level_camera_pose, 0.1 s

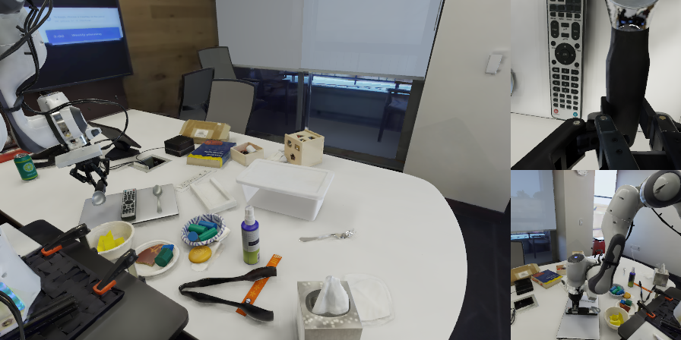R -587 532 926, 15 99 8, -91 17 -37, 30. Camera 655, -1 47 88, 100 3 0
R353633481515599508409517463030

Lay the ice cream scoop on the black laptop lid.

R346644485516599506407517467000
